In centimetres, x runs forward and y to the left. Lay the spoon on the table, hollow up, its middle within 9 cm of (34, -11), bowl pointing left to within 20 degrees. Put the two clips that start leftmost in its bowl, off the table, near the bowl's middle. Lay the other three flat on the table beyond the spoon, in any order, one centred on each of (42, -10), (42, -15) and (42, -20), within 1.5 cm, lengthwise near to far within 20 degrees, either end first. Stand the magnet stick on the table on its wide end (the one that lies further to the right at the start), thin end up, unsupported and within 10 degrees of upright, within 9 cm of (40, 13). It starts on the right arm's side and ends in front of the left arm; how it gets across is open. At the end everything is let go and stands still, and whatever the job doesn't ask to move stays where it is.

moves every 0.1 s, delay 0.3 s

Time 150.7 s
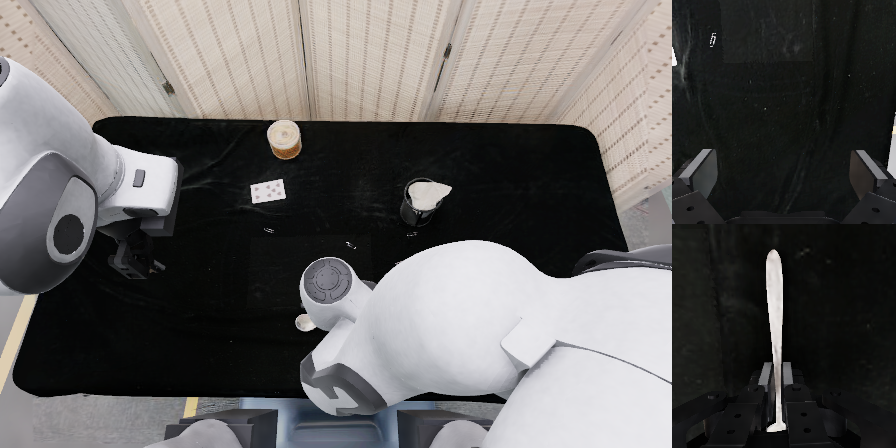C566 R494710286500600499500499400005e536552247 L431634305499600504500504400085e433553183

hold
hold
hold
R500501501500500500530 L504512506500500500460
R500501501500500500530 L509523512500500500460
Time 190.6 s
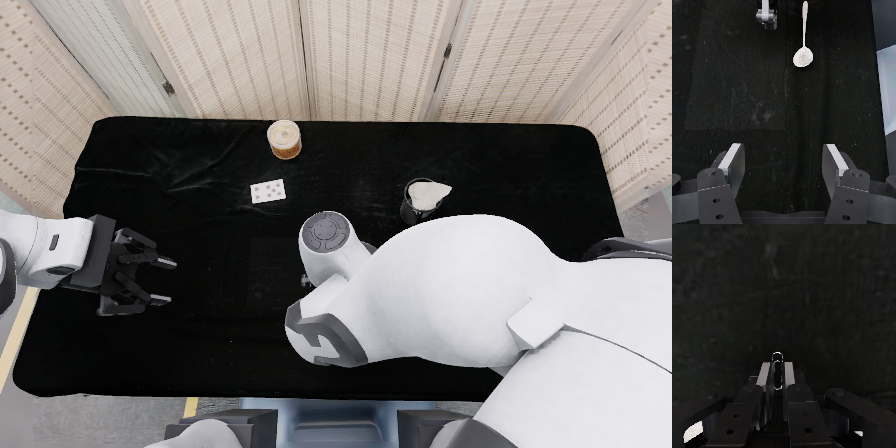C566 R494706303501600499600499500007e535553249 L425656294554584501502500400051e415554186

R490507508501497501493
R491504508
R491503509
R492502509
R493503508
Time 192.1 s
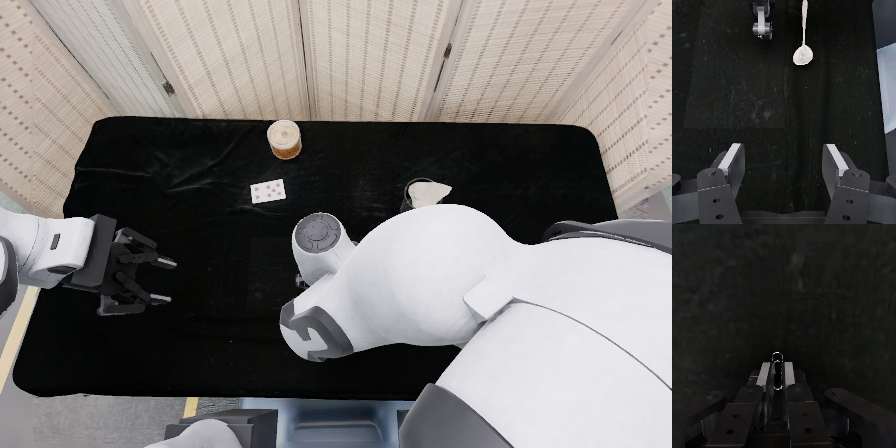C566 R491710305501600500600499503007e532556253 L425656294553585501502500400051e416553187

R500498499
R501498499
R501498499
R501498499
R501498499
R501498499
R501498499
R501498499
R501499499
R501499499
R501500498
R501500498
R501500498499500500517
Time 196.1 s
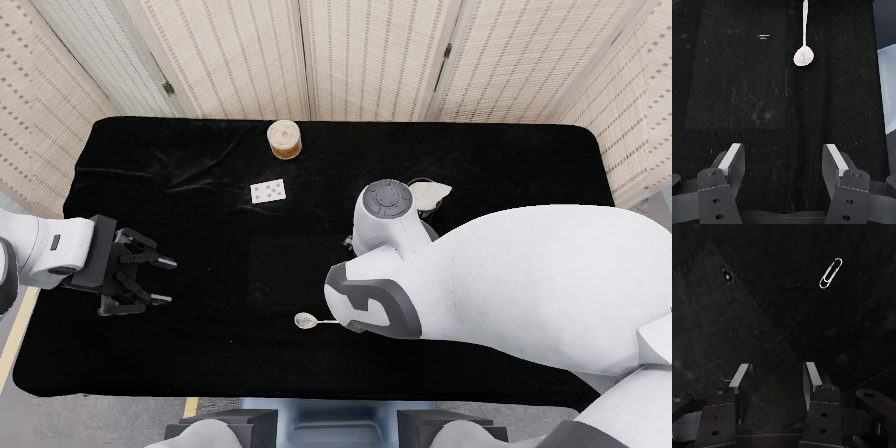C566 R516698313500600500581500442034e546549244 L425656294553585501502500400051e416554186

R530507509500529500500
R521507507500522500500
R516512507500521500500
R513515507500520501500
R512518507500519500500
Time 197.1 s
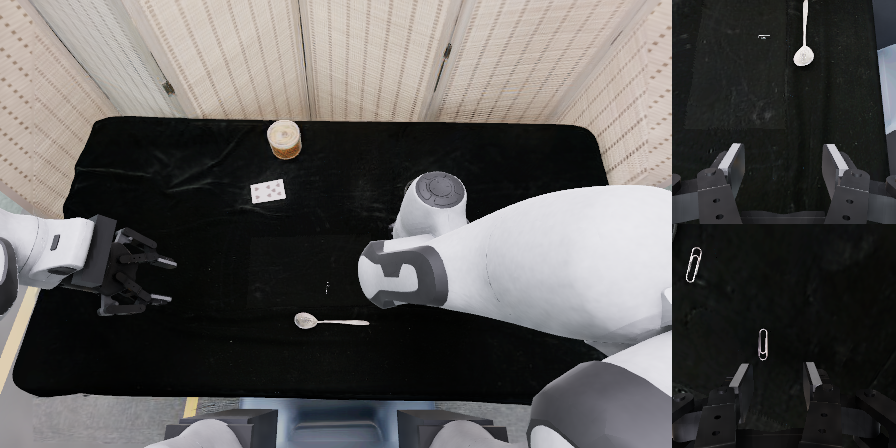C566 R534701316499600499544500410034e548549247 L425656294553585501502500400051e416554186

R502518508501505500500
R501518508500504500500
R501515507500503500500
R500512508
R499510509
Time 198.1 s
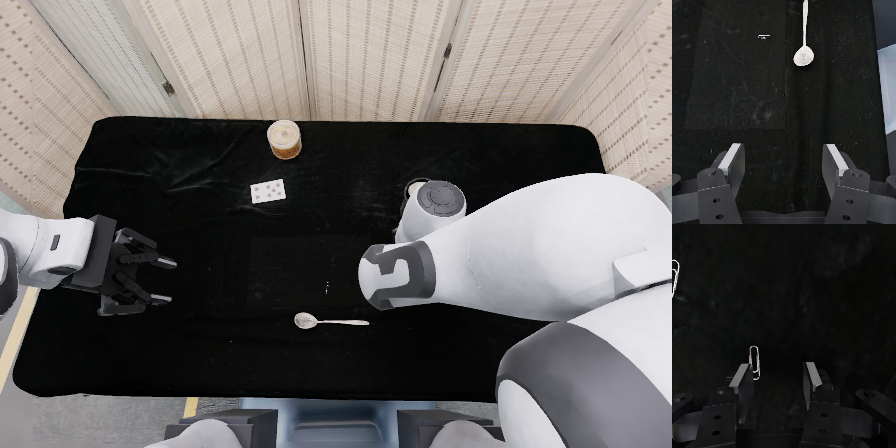C566 R535706316500600499539500408034e546552252 L425656294553585501502500400051e416554186

R499504505
R500502503
hold
R500498499
R500497498
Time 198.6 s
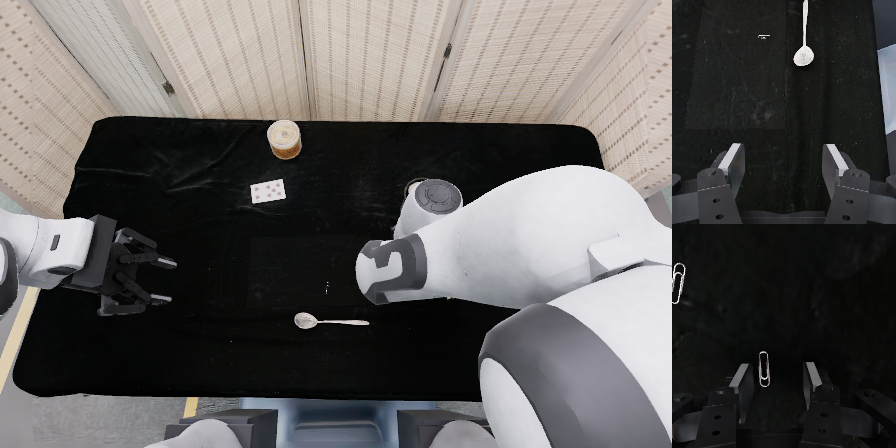C566 R535708318500600500538500408034e545553255 L425656294553585501502500400051e416554186

R500497498
R500497498
R500497498
R500497498
R500497498
R500497498
R500497498
R500497498
R500498497
R500499496
R501500496
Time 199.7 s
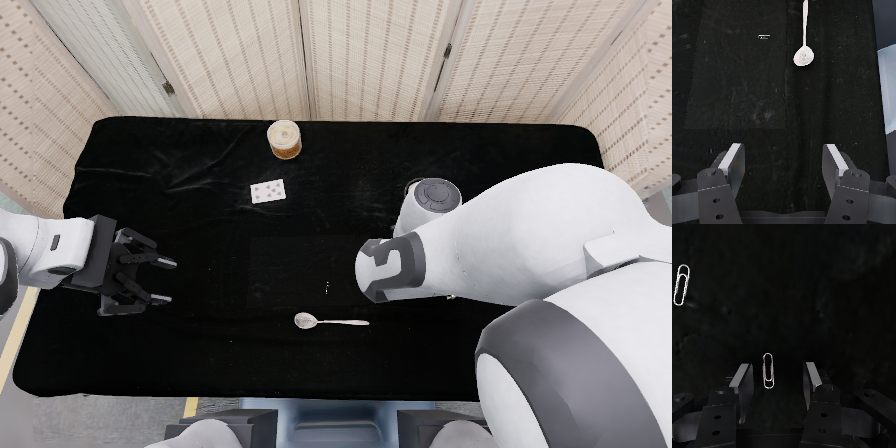C566 R535709319500600500538500408034e545554255 L425656294553585501502500400051e416554186

R500500497
hold
hold
hold
hold
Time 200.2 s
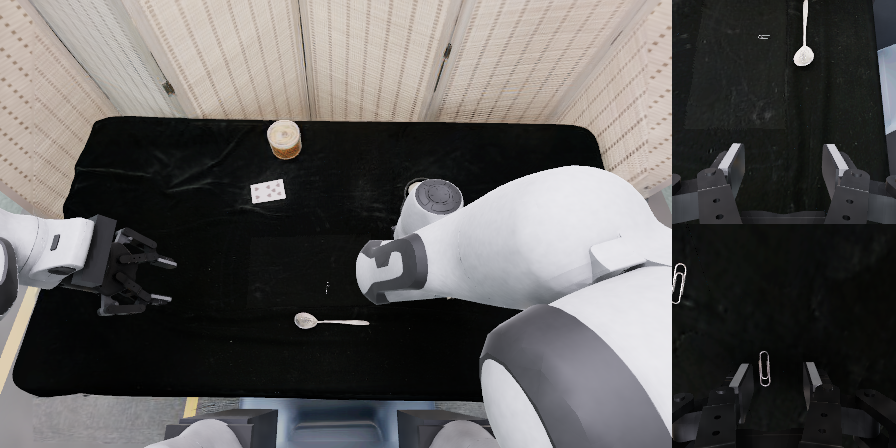C566 R535708318500600500538500408034e545553255 L425656294553585501502500400051e416554186

R499502503500500500491
R499504506500499500491
R499505507500499499491
R498507510
R498508512
R498509514
R498511516
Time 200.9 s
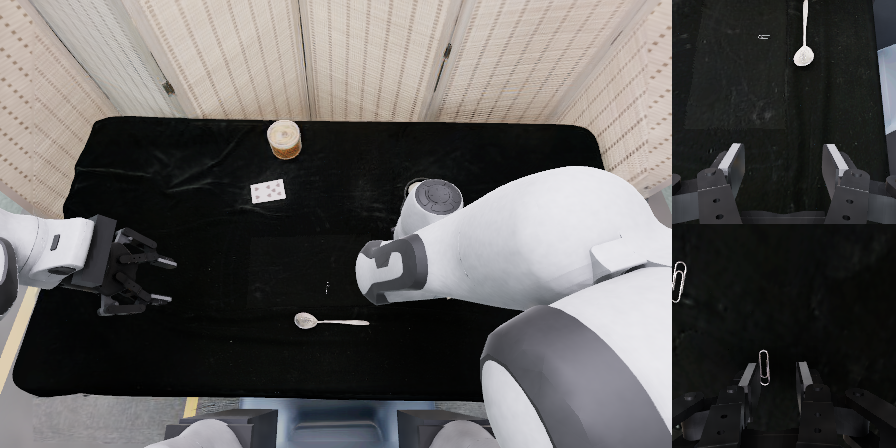C566 R535708318500600500539500408025e545553255 L425656294553585501502500400051e416554186

R498514517
R498515516
R499517514
R500518512
R500518511
R500518511
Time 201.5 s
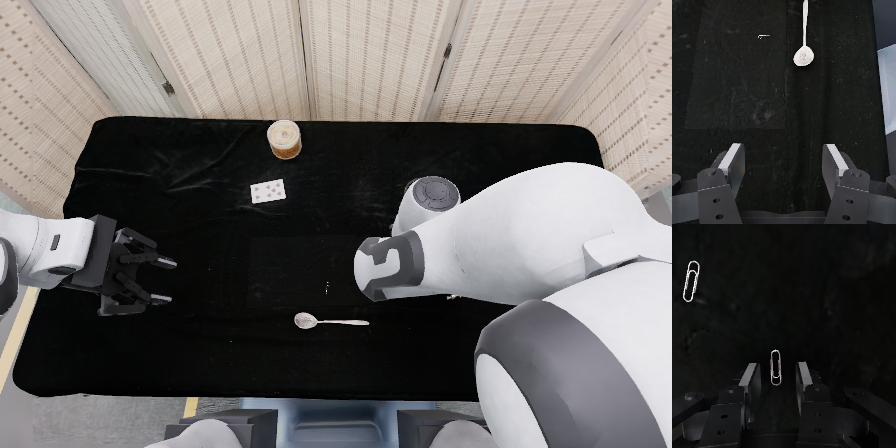C566 R534708320500600500539501408025e544554256 L425656294553585501502500400051e416554186

R500518511
R499518511
R499518510
R499519510
R500500500
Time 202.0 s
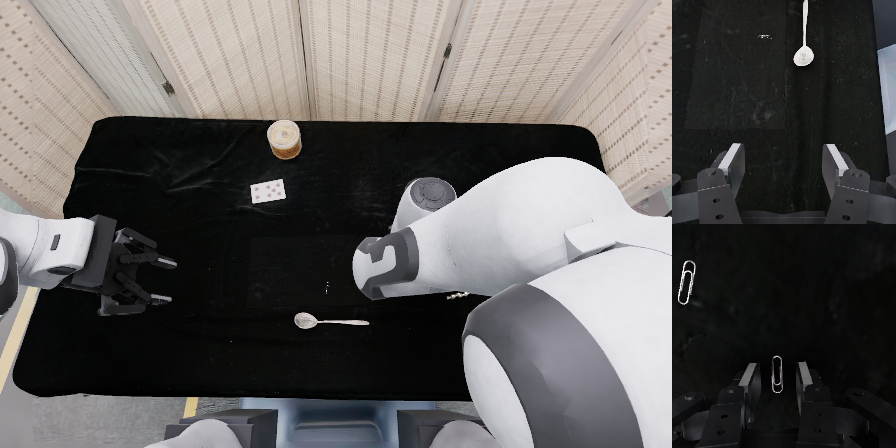C566 R534711320500600500539500408025e544555258 L425656294553585501502500400051e416554186

hold
hold
hold
R500500500500500500476
R500500500500500500476
R500500500500500500476
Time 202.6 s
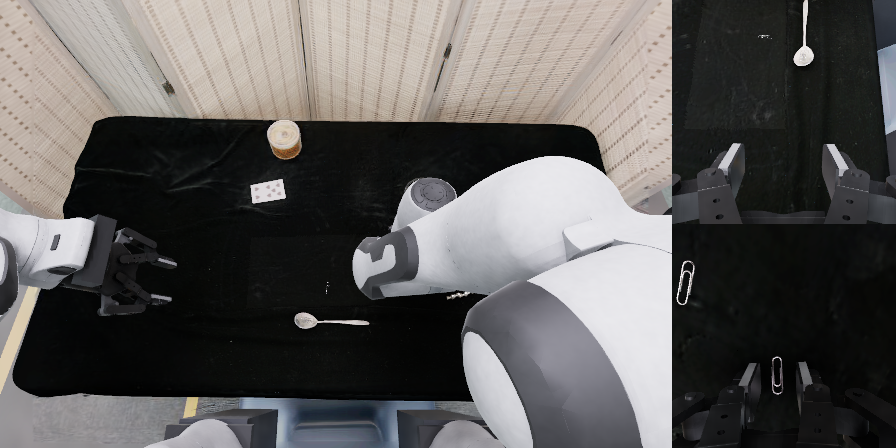C566 R534711320500600500539500408025e544555259 L425656294553585501502500400051e416554186

R500500500500500500491
hold
hold
hold
hold
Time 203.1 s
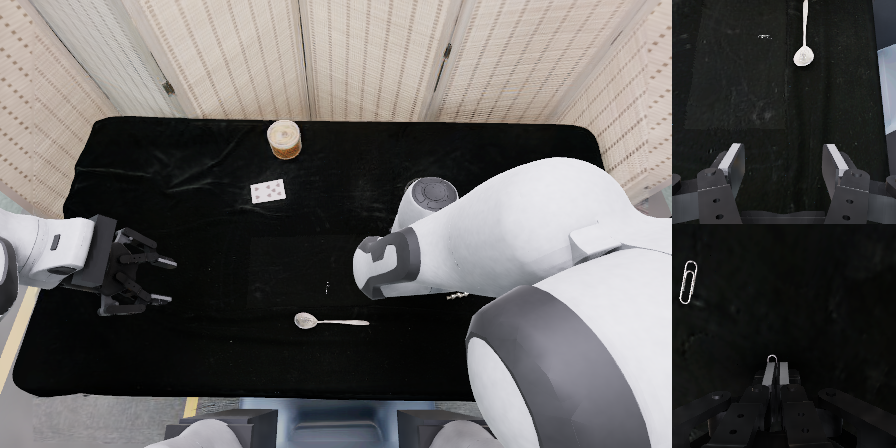C566 R534710320499600500539500408001e544555258 L425656294553585501502500400051e416554186

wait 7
R500496501500500499533
R501491501500500499533
R501491501500500499533
R500492500500500499519
R500493500499500500506
R500495499
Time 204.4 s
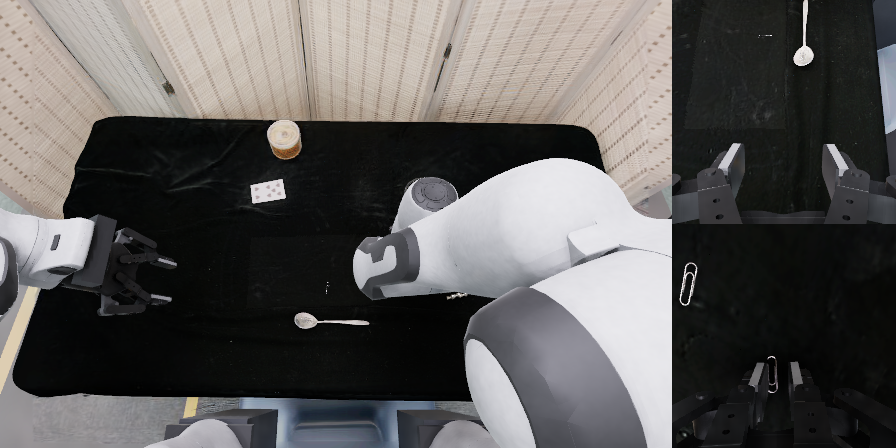C566 R534710321500600500539500408021e544555258 L425656294553585501502500400051e416554186

R500495499
R500496499
R500496500
R501497500
R501498500
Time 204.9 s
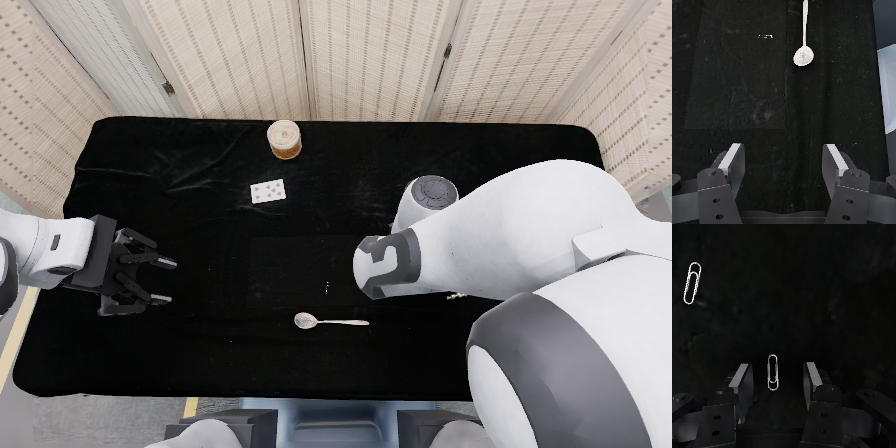C566 R534709320500600500540500408034e544554257 L425656294553585501502500400051e416554186

hold
hold
hold
hold
hold
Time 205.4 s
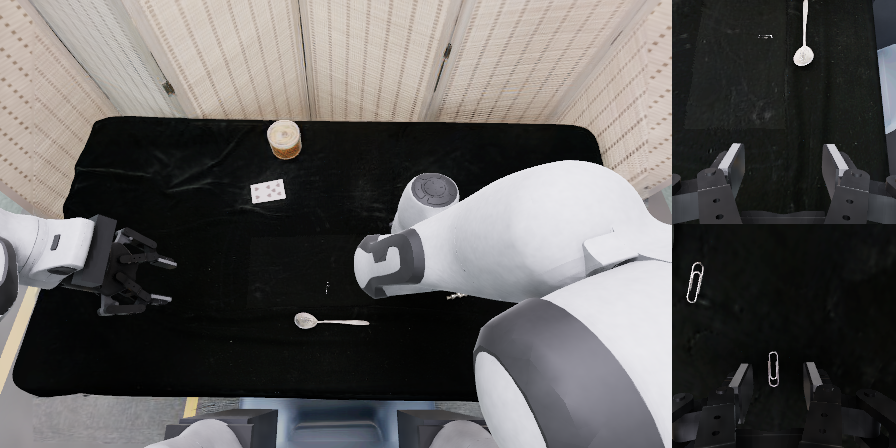C566 R534708321500600499540499408034e544554256 L425656294553585501502500400051e416554186

hold
hold
hold
hold
hold
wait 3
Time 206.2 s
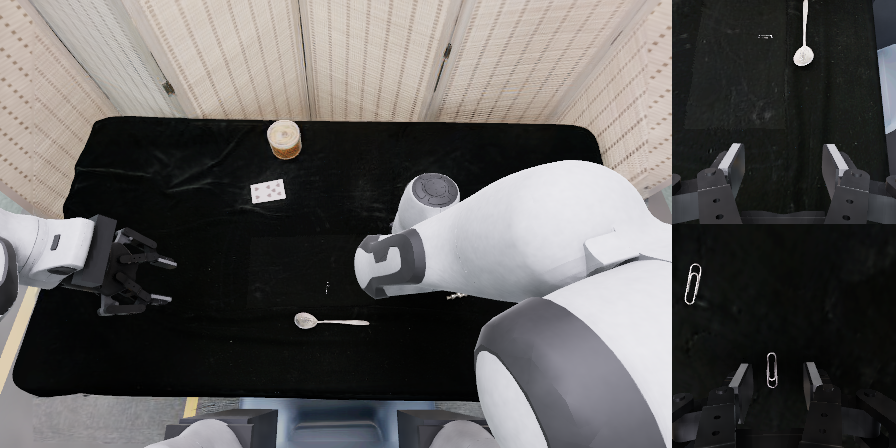C566 R534708320500600499540499408034e545554256 L425656294553585501502500400051e416554186

R500502503501501500491
R499504506501500499491
R498505507501500499491
R497507509
R497508512
R497509513
R497512513
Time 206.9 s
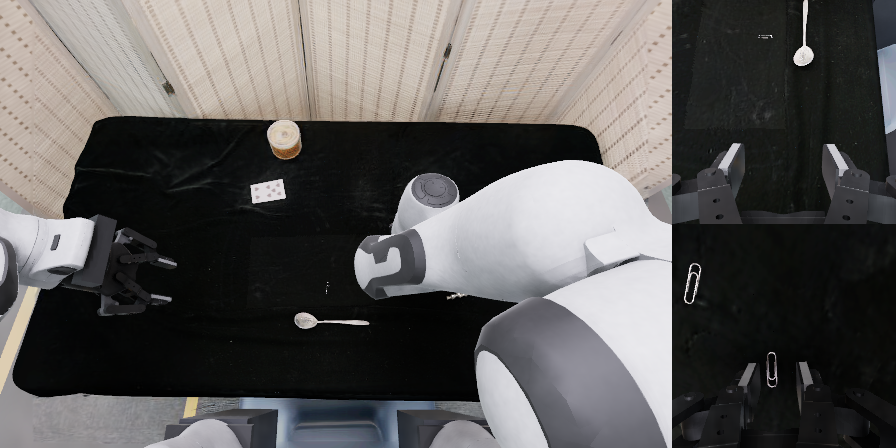C566 R534708320500600499539499408025e545554256 L425656294553585501502500400051e416554186

R498514513
R499515512
R499516511
R499516511
R499516511
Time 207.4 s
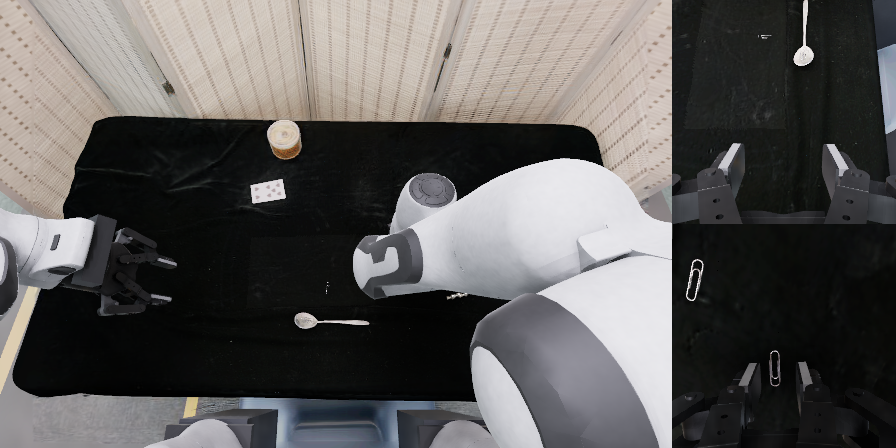C566 R534709321500600499540499408024e544554257 L425656294553585501502500400051e416554186

R498515511
R498515512
R499517511
R500500500500500500500
hold
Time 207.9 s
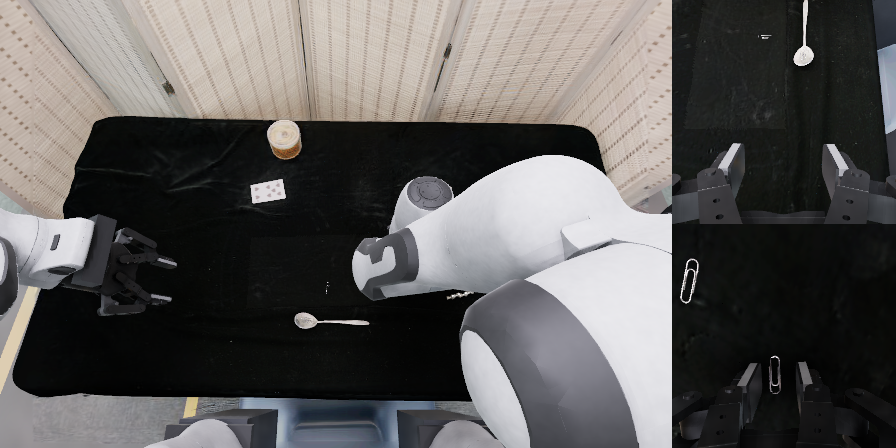C566 R534711321501600499540499408024e543556259 L425656294553585501502500400051e416554186

R500499500
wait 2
R500499500500500500476
R500499500500500500476
R500499500500500500476
R500500500500500500492
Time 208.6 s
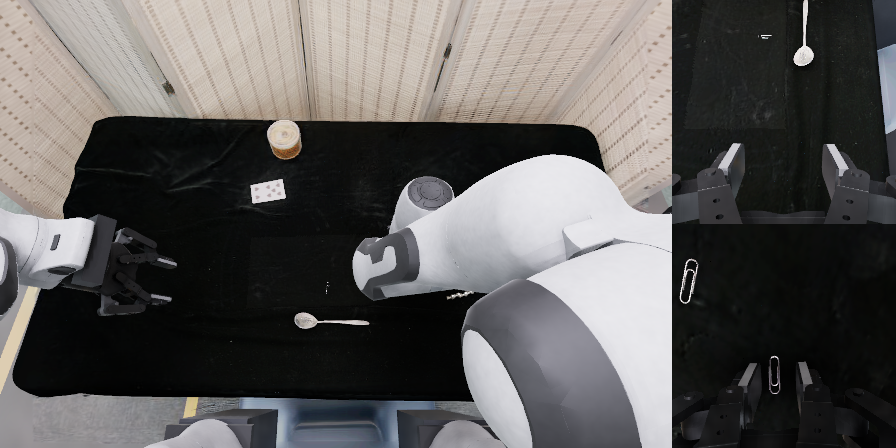C566 R534711321501600499540499408024e544556259 L425656294553585501502500400051e416554186

R500500499500500500493
R500500499500500500493
R500500499500500500493
hold
hold
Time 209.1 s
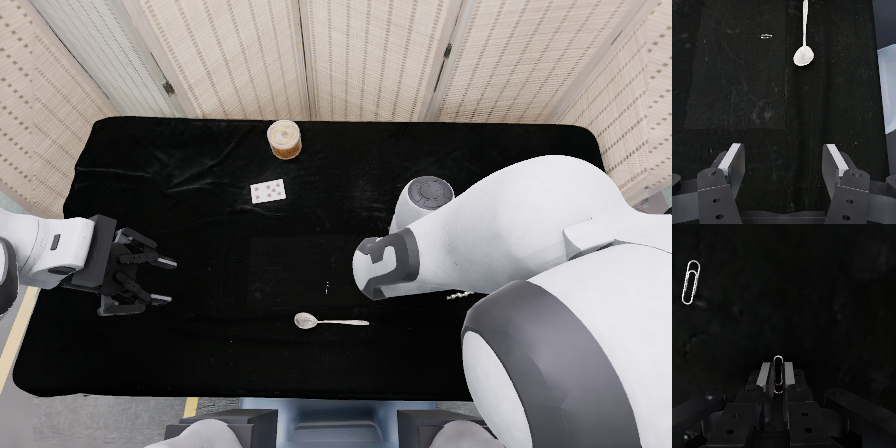C566 R534711321501600499540499408007e544555259 L425656294553585501502500400051e416554186

hold
hold
hold
hold
hold
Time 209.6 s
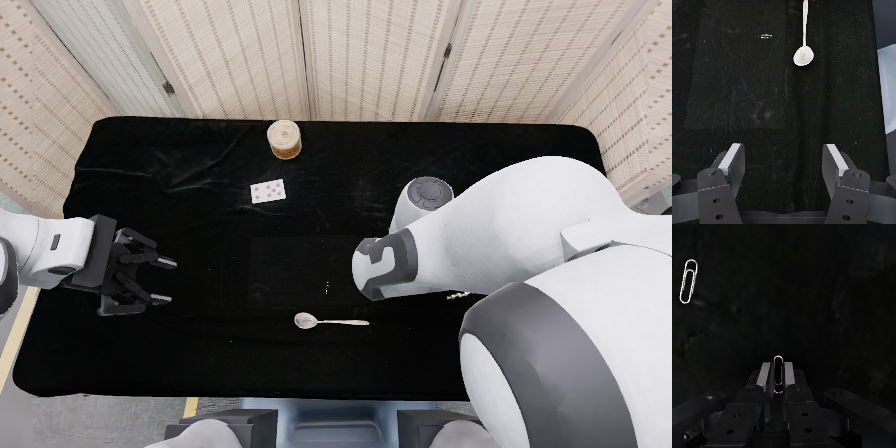C566 R534711321501600499539499408007e543555259 L425656294553585501502500400051e416554186

hold
R497492499
R495483498
R491477496500492500493
R489474495500485500493
R486476492500478500493
R485480490500475500493
R482485488500474500493
R479490487500474499493
R477493487501474499493
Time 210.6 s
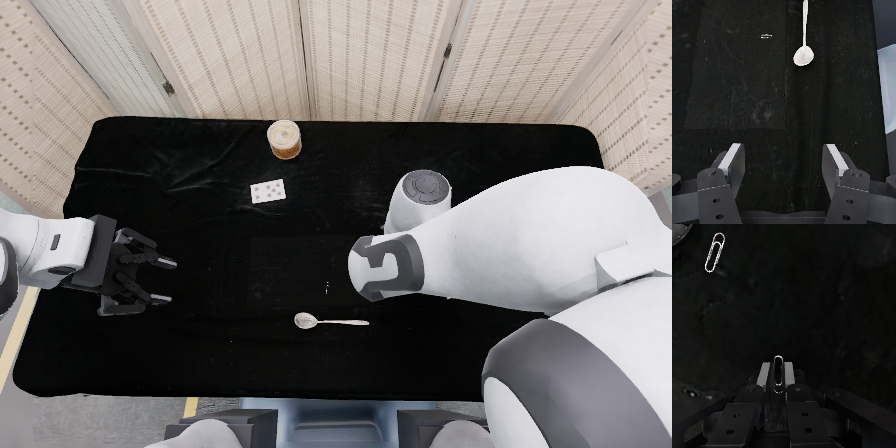C566 R530704320500600499552499415007e545552253 L425656294553585501502500400051e416554186

R477495488501474499493
R477497488501473499493
R478497489501473499493
R478498489501474499493
R477499489501474499493
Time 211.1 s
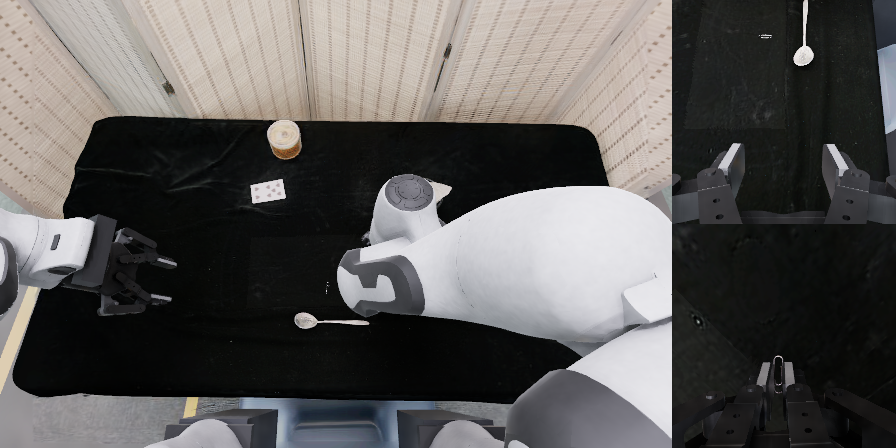C566 R522701315500600499576500436007e545550248 L425656294553585501502500400051e416554186

R477500489501474499493
R477501490501473499493
R478504490501473500493
R478506491501473500493
R481511493501474500493
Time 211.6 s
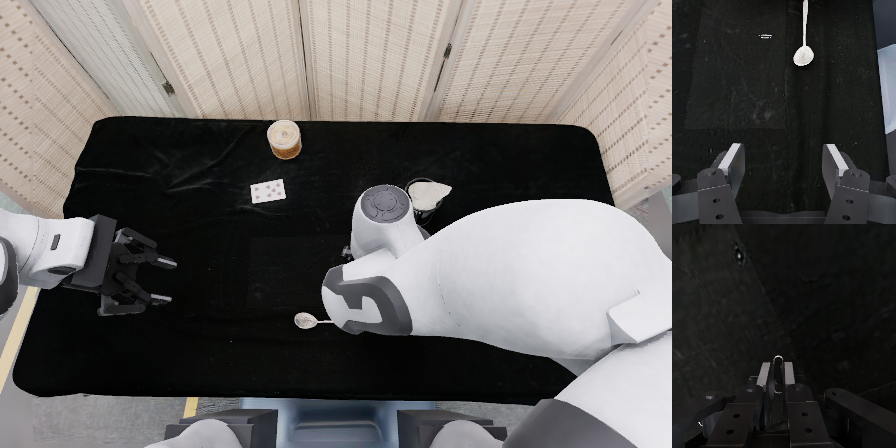C566 R513701310500600499593500464007e544550246 L425656294553585501502500400051e416554186

R484514495502477500493
R488515498502481499493
R491518500502488499493
R493518502502493500493
R493518503501496500493
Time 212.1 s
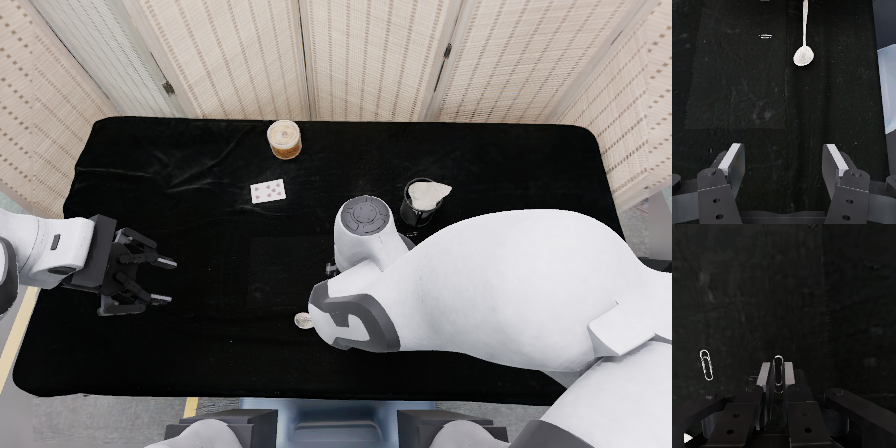C566 R506702306500600498600500494007e542550246 L425656294553585501502500400051e416554186

R493518503501497500493
R493518504
R492517505
R492514505
R492511506
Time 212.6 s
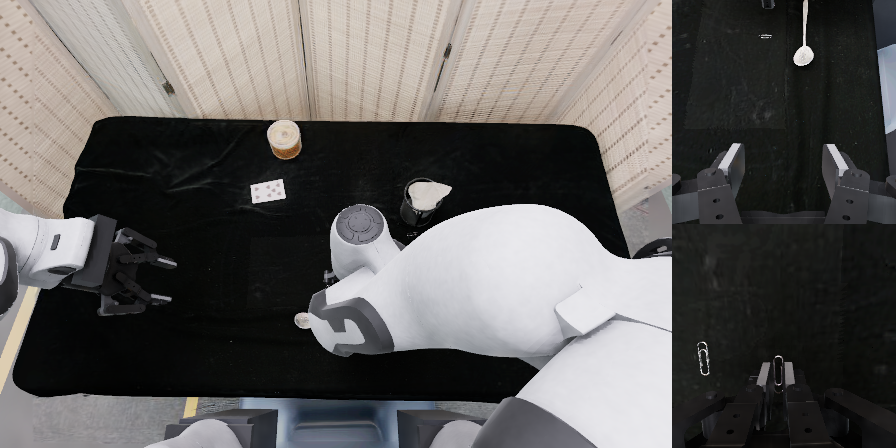C566 R506706304500600498600500501007e540551249 L425656294553585501502500400051e416554186

R492509507
R493507507
R493507508
R494507507
R495506505
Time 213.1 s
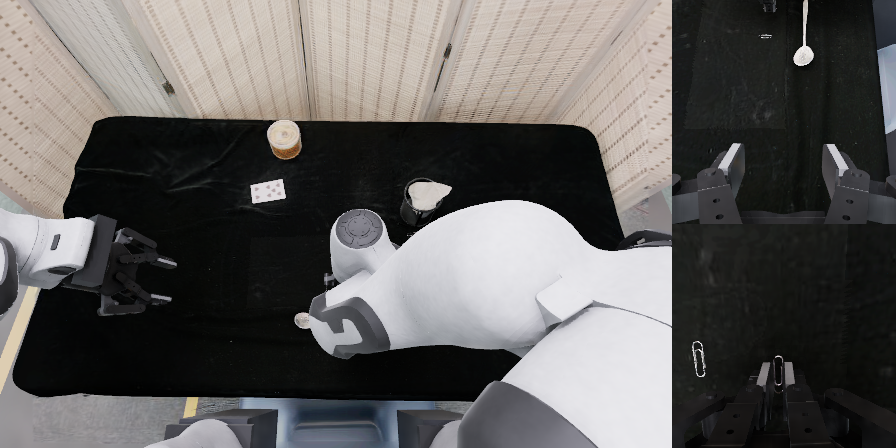C566 R506708304500600498600500502007e539553251 L425656294553585501502500400051e416554186

R497504504
R500502502
hold
R502498500
R501497499
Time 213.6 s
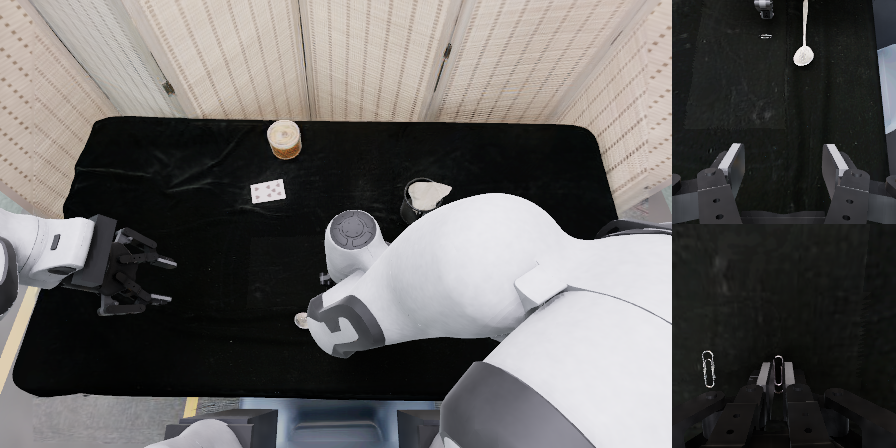C566 R503710305500600499600500504007e538554253 L425656294553585501502500400051e416554186

R500497499
R500497499
R500497499
R501497499
R501497499
R501497499
R501497499
R501498498
R501499498
R502500497
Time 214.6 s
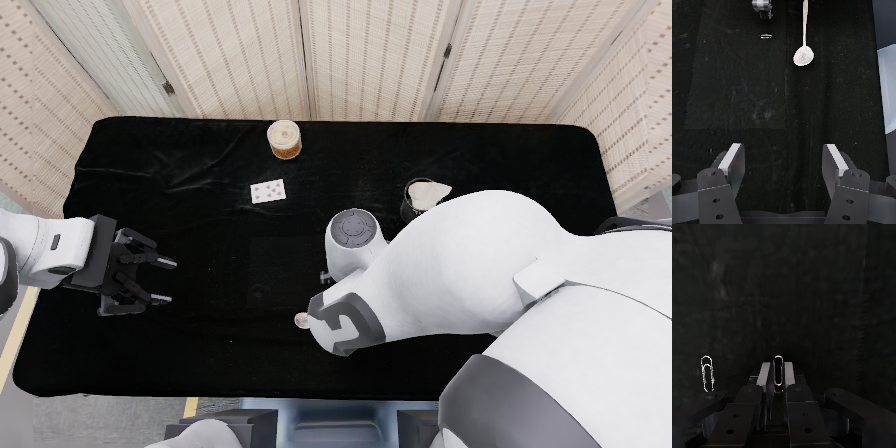C566 R503710306500600500600500503007e538554254 L425656294553585501502500400051e416554186

R502500497
R502500497
R502500497
R501500498
hold
hold
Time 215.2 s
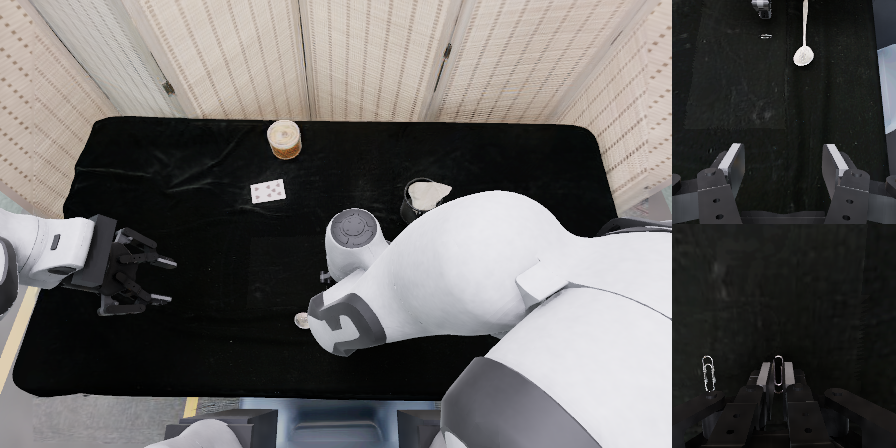C566 R503710306500600500600500503007e538554254 L425656294553585501502500400051e416554186

hold
hold
R500500500500500500517
R500500500500500500517
R500500500500500500517
R500500500500500500507
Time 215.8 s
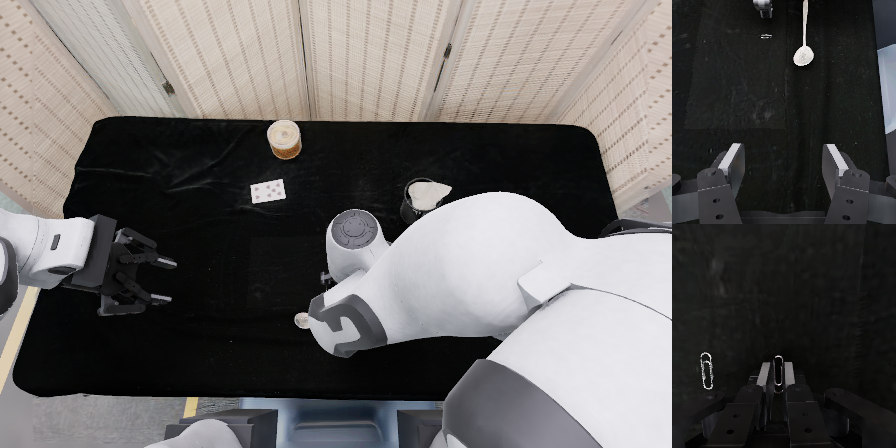C566 R504710306500600500600500503007e538554253 L425656294553585501502500400051e416554186

hold
hold
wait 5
R504487502500500500531
R507474505500500500531
R519469512505500500530
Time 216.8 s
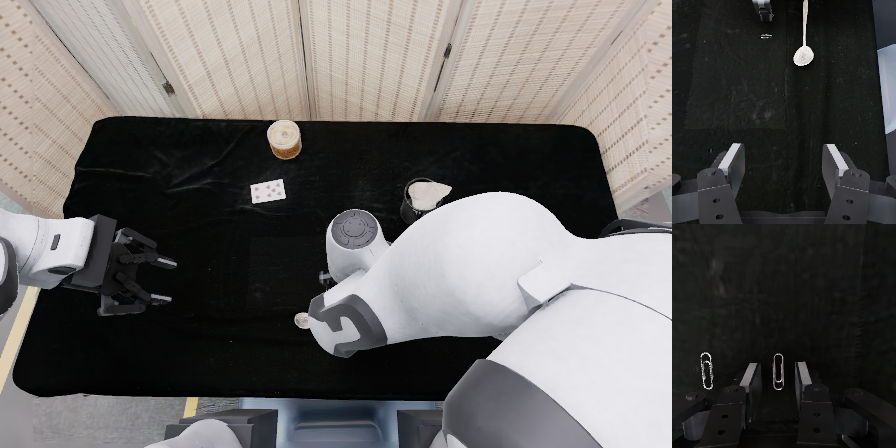C566 R504710306500600500600500503024e538554253 L425656294553585501502500400051e416554186

R530467518510499500517
R539471521513498500500
R533481515511499501500
R533489515511500502500
R533495518512499502500
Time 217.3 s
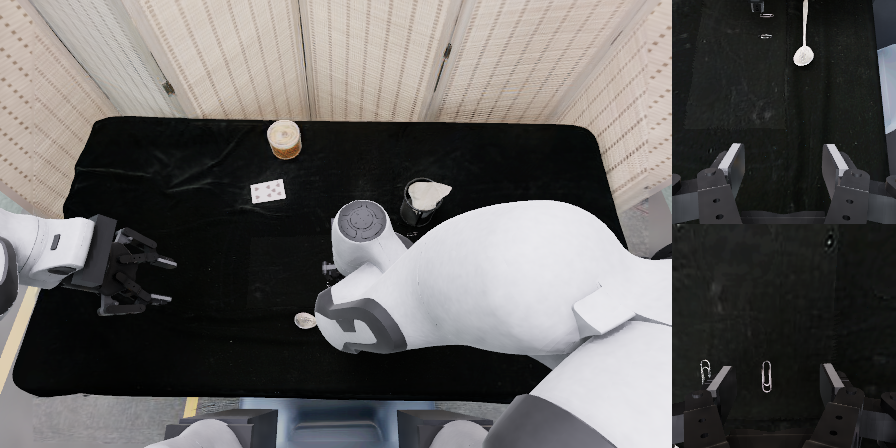C566 R508702310501600505600499504054e543551248 L425656294553585501502500400051e416554186

R538498523514499501500
R531499520511500501500
R531502521512500502500
R530505524512499502500
R534508529514499501500
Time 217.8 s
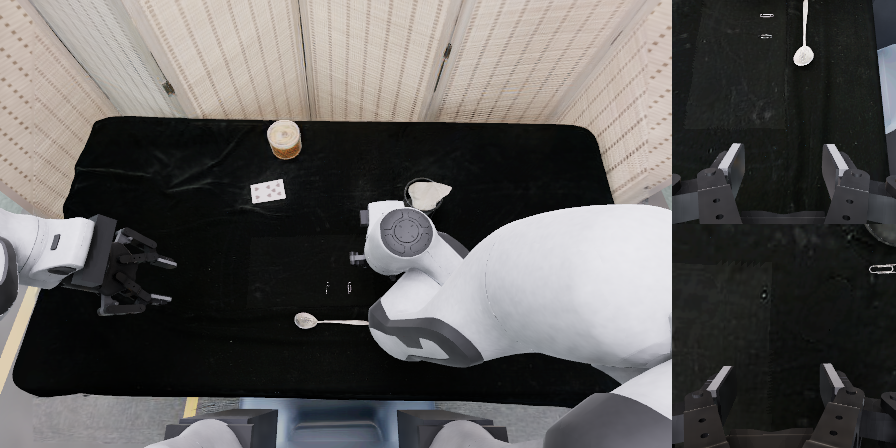C566 R522697317500598521600499506054e549548245 L425656294553585501502500400051e416554186

R531510530512498499500e412532531
R538514540515497497500e388550541
R541515546518497494500e387559545
R542515549518497492500e424550546
R537517543516495490500
